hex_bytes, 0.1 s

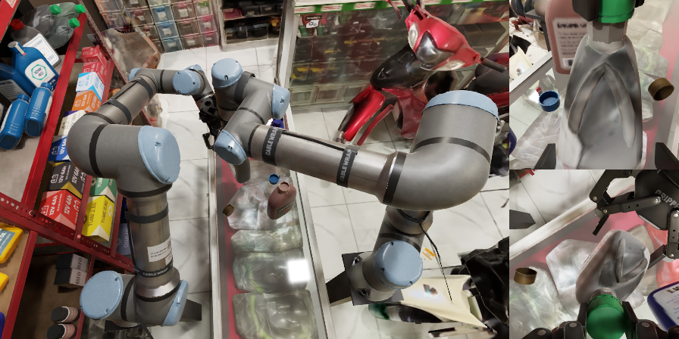R -70 804 524, 2 100 -2, 42 1 91, 34. L -99 914 570, 43 61 -67, -84 0 -54, 87. Camera 1025, -2 88 48, 100 2 0

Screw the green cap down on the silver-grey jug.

800800800800800800F21800800800800800800012
